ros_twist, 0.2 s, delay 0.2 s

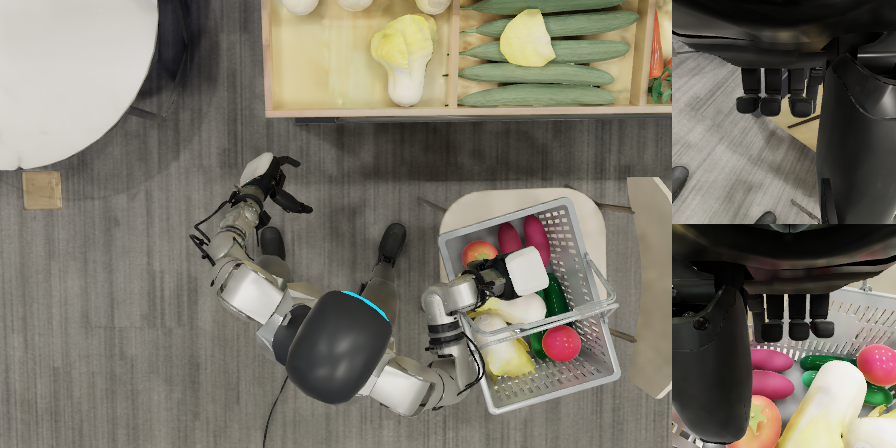R 257 -237 346, 27 25 -93, 74 -67 4, 85, tips -60 58 185, -64 157 191, -53 90 120, -71 98 115, -89 105 108. L 154 192 154, 36 -70 -61, -59 -68 43, 107, tips -27 -42 191, -29 -165 198, -30 -90 129, -51 -94 125, -70 -101 123. Camera 232 105 1731, -7 -2 -100, 54 -84 -2

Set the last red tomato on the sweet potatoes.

right_twist: {linear: {x: -0.004, y: -0.007, z: -0.016}, angular: {x: -0.03, y: 0.04, z: -0.11}}
right_gripper: {position: 0.092}
right_thumb: {thumb_x: 0.000, thumb_y: 0.000, thumb_z: 0.000}
right_index: {index_x: 0.000, index_y: 0.000, index_z: 0.000}
right_middle: {middle_x: 0.000, middle_y: 0.000, middle_z: 0.000}
right_ring: {ring_x: 0.000, ring_y: 0.000, ring_z: 0.000}
right_little: {little_x: 0.000, little_y: 0.000, little_z: 0.000}
left_twist: {linear: {x: 0.000, y: 0.000, z: 0.000}, angular: {x: 0.00, y: 0.00, z: 0.00}}
left_gripper: {position: 0.107}
left_thumb: {thumb_x: 0.000, thumb_y: 0.000, thumb_z: 0.000}
left_index: {index_x: 0.000, index_y: 0.000, index_z: 0.000}
left_middle: {middle_x: 0.000, middle_y: 0.000, middle_z: 0.000}
left_ring: {ring_x: 0.000, ring_y: 0.000, ring_z: 0.000}
left_little: {little_x: 0.000, little_y: 0.000, little_z: 0.000}
